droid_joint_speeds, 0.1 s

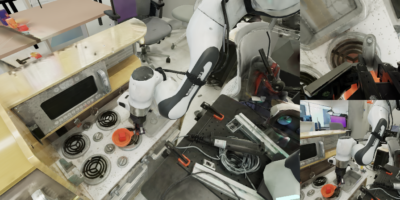R joints -26 57 33 -116 -70 157 -2, 526 150 85, 6 9 -99, -89 46 -1, 19. Camera 204 388 755, 46 -47 -75, -71 -70 0

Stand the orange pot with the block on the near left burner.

[0.26, 0.03, 0.00, 0.08, 0.00, -0.03, 0.29, 1.00]
